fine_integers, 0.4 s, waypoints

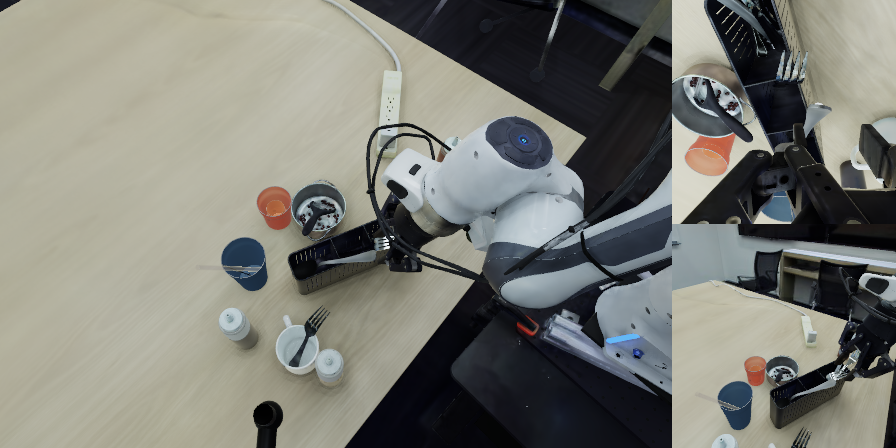R 402 287 199, 27 20 -94, -79 60 -10, 44. Camera 237 549 894, 33 -30 -90, -69 -73 -1
40163,28668,19893,-12642,24989,811,4411

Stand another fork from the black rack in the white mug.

39891,25643,18914,-11762,24991,182,4360
